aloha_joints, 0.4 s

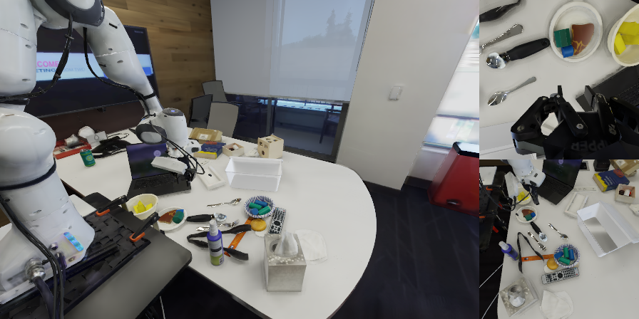R joints 10 23 -7 -145 58 168 -67, 432 -14 161, 7 14 -99, -24 96 12, 45. Camera -55 -627 654, 75 47 -46, 52 -85 -2
[0.174, 0.397, -0.120, -2.539, 1.007, 2.939, -1.177, 0.52]

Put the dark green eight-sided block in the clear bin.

[0.228, 0.415, -0.116, -2.600, 0.952, 3.029, -1.217, 0.52]
